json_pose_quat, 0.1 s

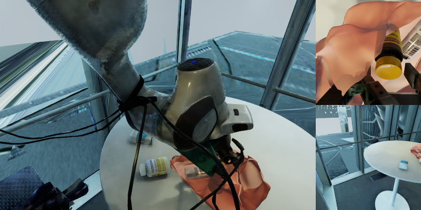R 567 -288 109, 31 -21 -93, 24 96 -14, 56. Camera 162 -391 544, 64 56 -53, 67 -75 0
{"arm": {"position": [0.567, -0.288, 0.109], "rotation": [0.167, 0.109, 0.976, -0.088], "gripper": 0.056}}

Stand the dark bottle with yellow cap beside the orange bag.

{"arm": {"position": [0.572, -0.286, 0.105], "rotation": [0.174, 0.104, 0.977, -0.071]}}
